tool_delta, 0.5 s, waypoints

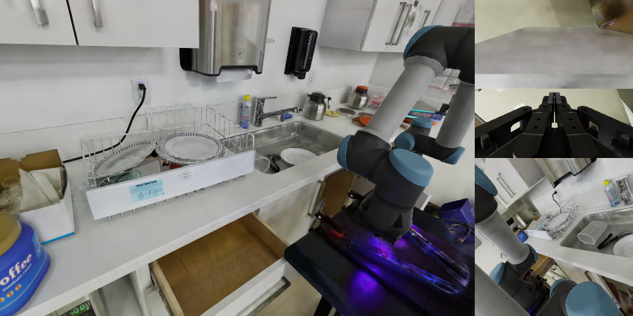R 912 580 977, 23 97 4, -13 -1 99, 1. Camera 538, 4 49 87, 100 -8 0

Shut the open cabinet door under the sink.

R516498502501502500499
